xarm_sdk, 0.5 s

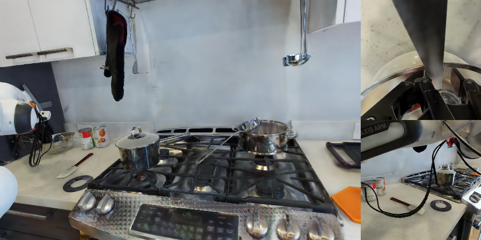R 753 -435 49, 22 -27 -94, 96 25 15, 33. Camera -593 -25 438, 61 -74 -26, -79 -61 -10
arm.set_servo_cartesian([752.7, -434.9, 49.3, 170.8, 18.4, 101.6])
arm.set_gripper_position(319)

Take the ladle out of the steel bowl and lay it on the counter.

arm.set_servo_cartesian([759.5, -439.1, 52.9, 170.5, 19.3, 101.7])
arm.set_gripper_position(313)
